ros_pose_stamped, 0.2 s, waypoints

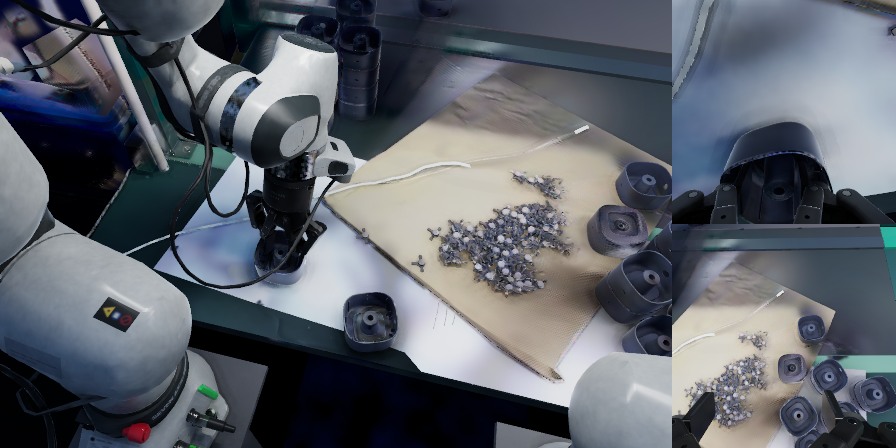R 350 -332 396, 48 2 -87, 1 -100 -2, 90. L 256 188 32, -30 10 -95, -32 -95 0, 42. Camera -121 -2 725, 54 13 -83, 23 -97 0
right_pose: {position: {x: 0.3504, y: -0.3316, z: 0.3963}, orientation: {x: -0.968, y: -0.001, z: -0.250, w: 0.008}}
right_gripper: {position: 0.0896}
left_pose: {position: {x: 0.2565, y: 0.1876, z: 0.0317}, orientation: {x: -0.974, y: 0.161, z: 0.160, w: 0.026}}
left_gripper: {position: 0.0424}

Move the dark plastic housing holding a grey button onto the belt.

left_pose: {position: {x: 0.2545, y: 0.1899, z: 0.0308}, orientation: {x: -0.974, y: 0.161, z: 0.160, w: 0.025}}
left_gripper: {position: 0.0425}
